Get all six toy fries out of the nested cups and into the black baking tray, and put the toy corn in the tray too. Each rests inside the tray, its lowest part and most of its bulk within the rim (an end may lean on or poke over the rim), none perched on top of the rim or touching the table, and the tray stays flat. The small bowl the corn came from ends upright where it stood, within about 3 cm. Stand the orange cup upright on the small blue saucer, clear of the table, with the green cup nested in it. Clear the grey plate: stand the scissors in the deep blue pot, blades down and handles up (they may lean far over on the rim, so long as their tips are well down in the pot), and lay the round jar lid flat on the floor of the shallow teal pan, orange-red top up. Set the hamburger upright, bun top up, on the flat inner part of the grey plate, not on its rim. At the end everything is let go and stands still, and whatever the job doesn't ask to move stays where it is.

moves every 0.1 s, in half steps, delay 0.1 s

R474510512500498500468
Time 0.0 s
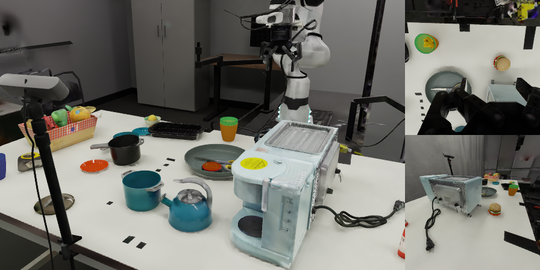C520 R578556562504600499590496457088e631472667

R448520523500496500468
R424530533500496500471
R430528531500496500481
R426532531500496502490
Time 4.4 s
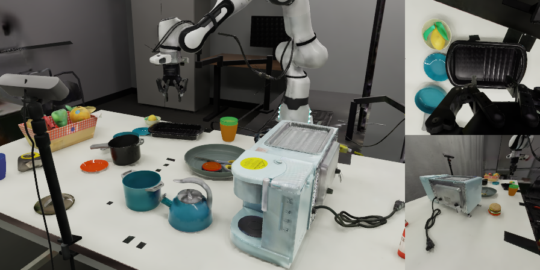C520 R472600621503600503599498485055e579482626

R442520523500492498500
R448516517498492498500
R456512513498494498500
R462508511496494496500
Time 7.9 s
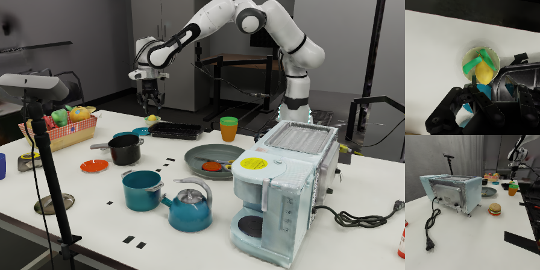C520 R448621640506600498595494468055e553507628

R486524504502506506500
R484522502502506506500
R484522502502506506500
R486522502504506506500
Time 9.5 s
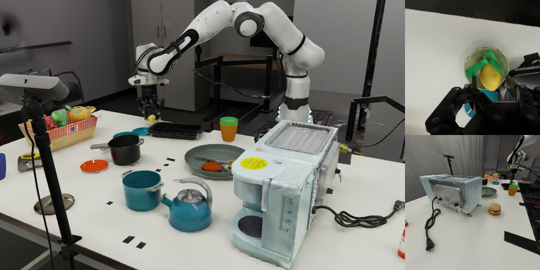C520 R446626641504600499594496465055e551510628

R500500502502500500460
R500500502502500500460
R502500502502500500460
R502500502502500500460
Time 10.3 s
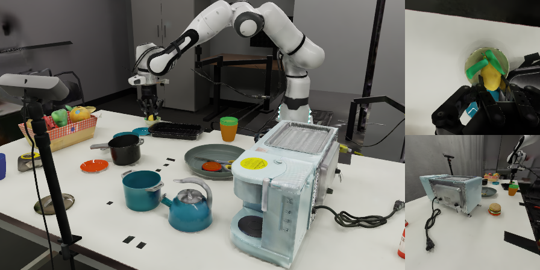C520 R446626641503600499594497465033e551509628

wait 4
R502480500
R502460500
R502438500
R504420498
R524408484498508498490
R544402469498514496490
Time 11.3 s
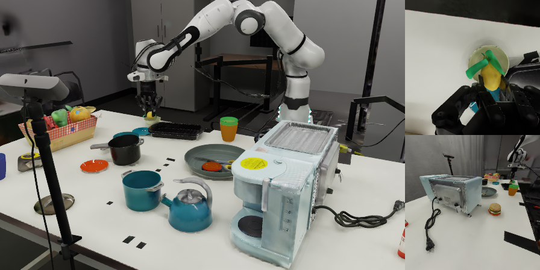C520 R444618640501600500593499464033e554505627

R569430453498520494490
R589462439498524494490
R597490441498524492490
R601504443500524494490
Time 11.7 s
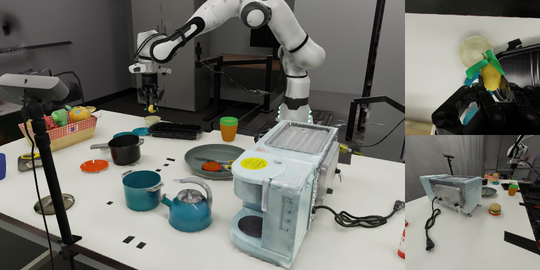C520 R450612632502600499589497455033e559500625

R599506447500526498490
R597504449500526500490
R583498461500522500490
R576492469498520500490
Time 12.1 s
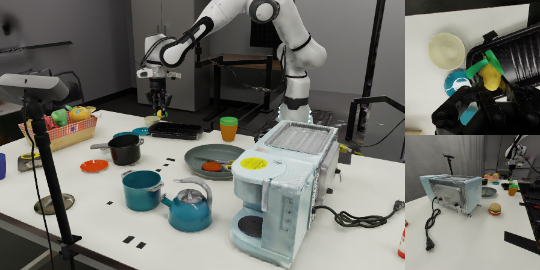C520 R462616621503600499582497444033e565495621

R568488477498518500490
R562488481498516500490
R556486483498514500490
R548486487500512500490
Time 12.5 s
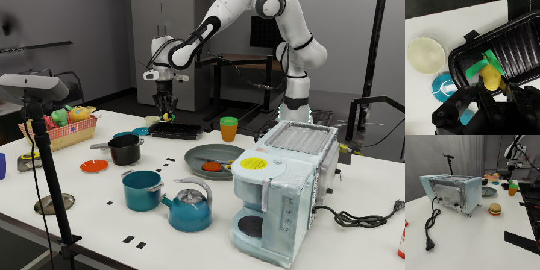C520 R468617617503600499578497438033e569491620

R542486491500510500490
R536486495500510500490
R534488496498508500490
R532488496498508500490
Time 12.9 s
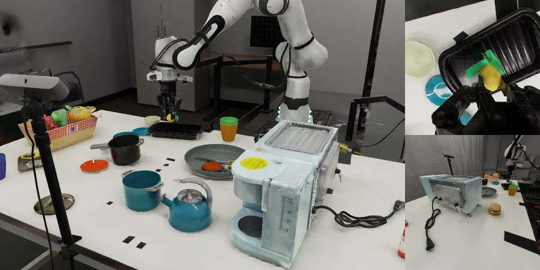C520 R471617615503600499576497435033e571490619

R532486496498508500490
R528486496498506500490
R524486500
R520484504
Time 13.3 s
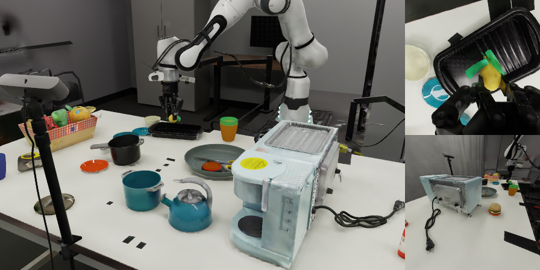C520 R473617614503600499574497433033e572489619

R518484506
R516484506
R516486506
R514486504
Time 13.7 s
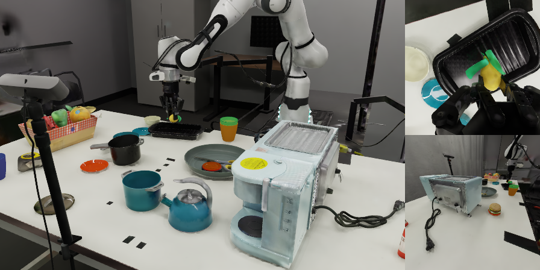C520 R474616614503600498574497432033e573488620

R510490502
R506494500
hold
hold
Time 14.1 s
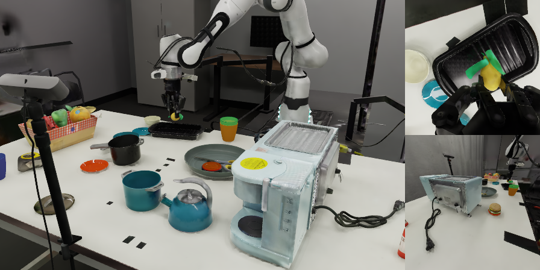C520 R476615614503600498573496432033e575487620

R496504500
R496504500
R496504500
R496504500
R496504500
R496504500
R496504500
R496504500
R512504496502506500490
R528504494502510500490
R556512489502518500490
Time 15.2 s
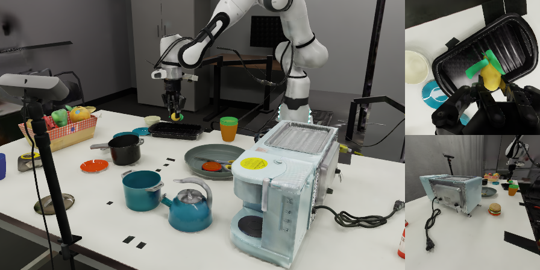C520 R476615614503600498572497431033e576486620

R580516485500524500490
R594514485500526500490
R578504489498520500490
R556512495496512500490
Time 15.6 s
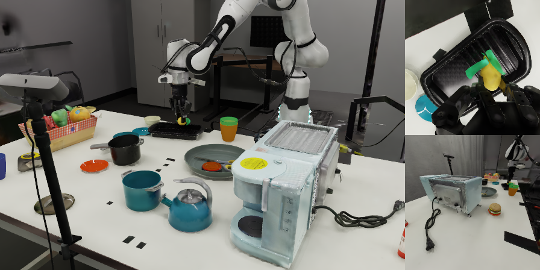C520 R487621611503600499563498422033e578485619

R534520500496506500490
R520528502
R514530498
R508532494496502500490
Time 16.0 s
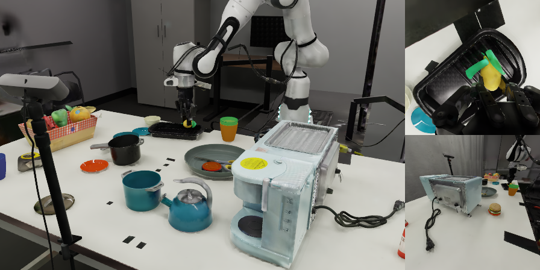C520 R490624612502600499561498421033e579484618

R504530494
R502528496
R500524498
R500522498
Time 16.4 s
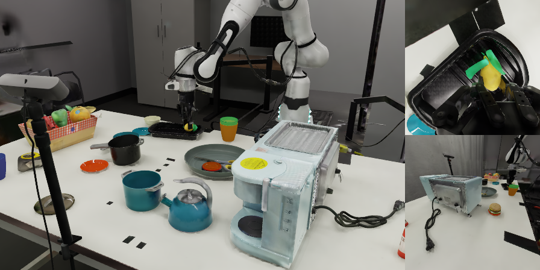C520 R491628612502600500560498420033e578486617

R500522496
R500518496
R498512496
R498508496
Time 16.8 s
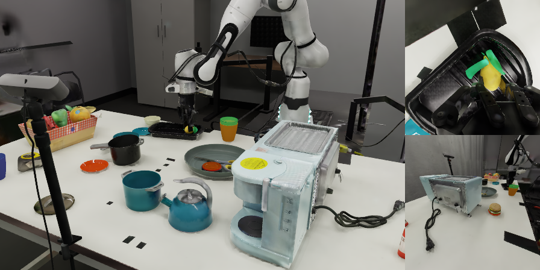C520 R491630612502600500560498420033e577487616

R498504496
R498502496
R498502496
R498500498
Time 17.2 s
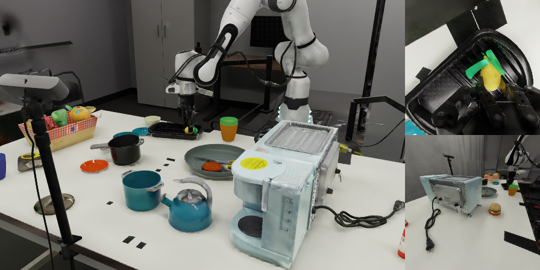C520 R491631612502600499560498420033e577487617

R496500498
R496498496
R498498496
R498498496
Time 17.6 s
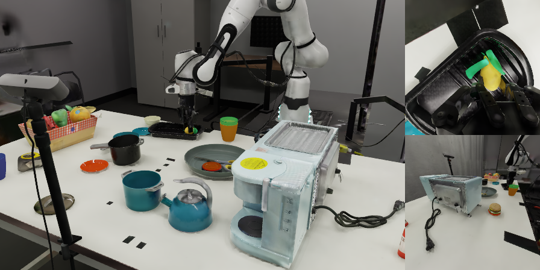C520 R491631612503600498561497421033e576487617

hold
hold
hold
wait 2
R500498500500502500519
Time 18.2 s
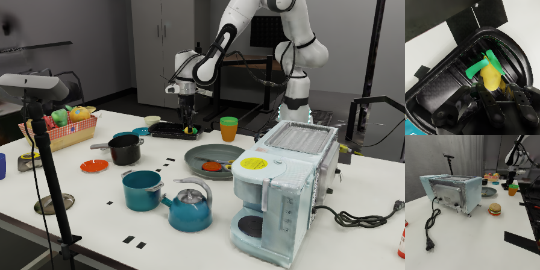C520 R490631611502600498561497421033e576487617

R500498500500502500519
R500498500500502500519
R502496502500502500512
R502476502
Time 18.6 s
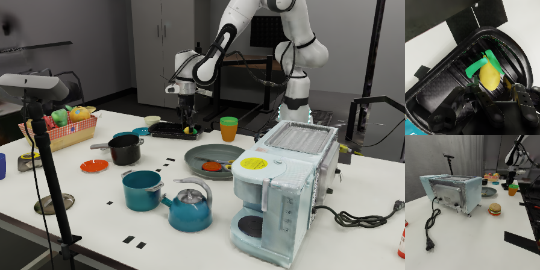C520 R490631611502600497561497421052e576487617

R502456502
R506432498506502496500
R512414496512500492500
R530414482524498484500
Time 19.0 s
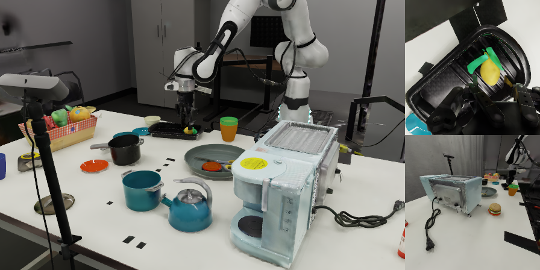C520 R490623611503600500561498421052e579485618

R542422469534496478500
R551438461542496475500
R551452457546496473500
R549462461550496473500
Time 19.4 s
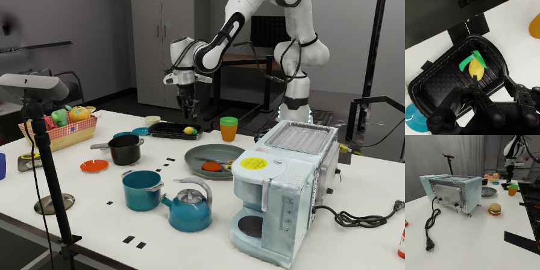C520 R498613603516597516565502424052e583484615

R542470467552494473500
R540476471556494473500
R542480469556494475500
R548484467556494475500
